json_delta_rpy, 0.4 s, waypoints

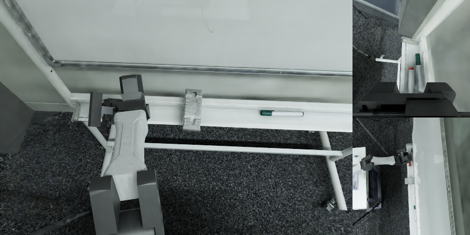R 590 135 27, 37 57 -73, 91 -6 41, 20. Camera 240 -28 695, 45 -1 -89, 0 -100 1

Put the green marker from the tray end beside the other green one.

{"arm": {"position": {"x": 0.5, "y": 8.6, "z": 4.1}, "rotation": {"roll": 0.9, "pitch": -0.6, "yaw": 1.4}, "grip": 0.37}}
